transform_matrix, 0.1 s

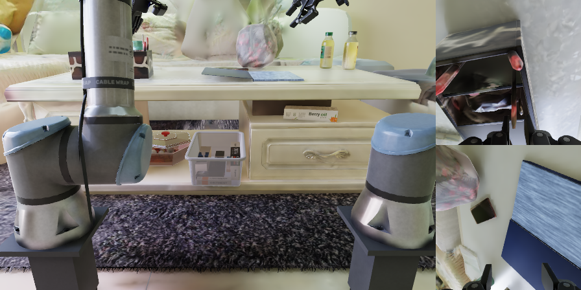R 603 -245 340, 56 51 -65, -70 -12 -70, 56. L 625 344 276, 11 43 -89, -99 15 -5, 19. Camera -554 2 277, 94 1 -33, 1 -100 -1
right matrix: 0.435 -0.703 0.562 0.603 -0.853 -0.123 0.507 -0.245 -0.287 -0.701 -0.653 0.340; gripper: 0.056
left matrix: -0.115 -0.988 0.108 0.625 -0.889 0.150 0.433 0.344 -0.444 -0.046 -0.895 0.276; gripper: 0.019

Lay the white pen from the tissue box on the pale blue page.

right matrix: 0.435 -0.704 0.561 0.602 -0.853 -0.123 0.507 -0.245 -0.287 -0.699 -0.654 0.340; gripper: 0.055
left matrix: -0.110 -0.989 0.099 0.626 -0.883 0.143 0.447 0.342 -0.457 -0.038 -0.889 0.267
